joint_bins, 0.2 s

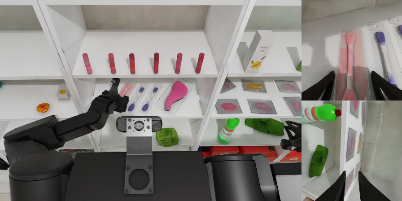R joints -18 109 82 -101 -5 -43 -19, 283 -556 60, 91 19 -38, 37 8 92, 21. L joints 46 -36 -68 119 44 50 -52, 463 99 11, 74 -29 -60, -36 -93 1, 63. Camera -144 -15 715, 65 -2 -76, -2 -100 1

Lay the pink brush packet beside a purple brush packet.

128 128 128 128 128 128 128 55 131 125 128 139 124 135 115 162
